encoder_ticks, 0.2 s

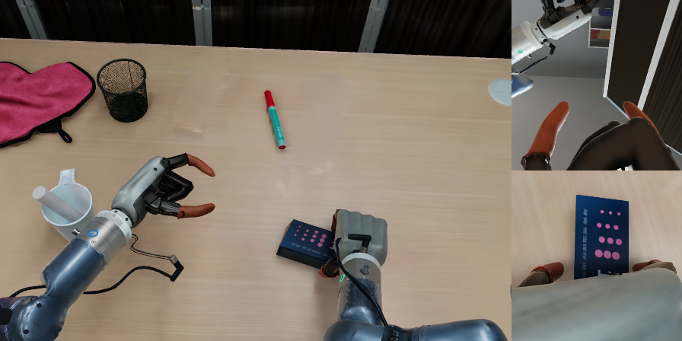R joints 41 -119 18 -82 -24 83 -55, 373 -135 27, 11 43 -90, 96 -28 -1, 79, tips -9 83 133, -15 148 144, -21 86 87, -36 86 75, -51 88 65. L joints -34 -101 -14 -80 72 52 -38, 404 70 162, 11 -98 17, 99 10 -7, 54, tips 29 84 123, 47 130 138, 40 78 83, 51 81 67, 66 79 55. Camera -1 -2 861, 54 0 -84, 4 -100 2
2511,698,2254,1117,1773,2990,1419,79,-9,83,133,-15,148,144,-21,86,87,-36,86,75,-51,88,65,1658,896,1891,1140,2862,2644,1616,54,29,84,123,47,130,138,40,78,83,51,81,67,66,79,55

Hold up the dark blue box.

2524,695,2246,1124,1783,2996,1425,49,-8,90,127,-17,138,144,-21,86,87,-36,86,75,-51,88,65,1658,896,1891,1140,2862,2644,1616,50,29,84,124,47,130,138,40,78,83,51,81,67,66,79,55
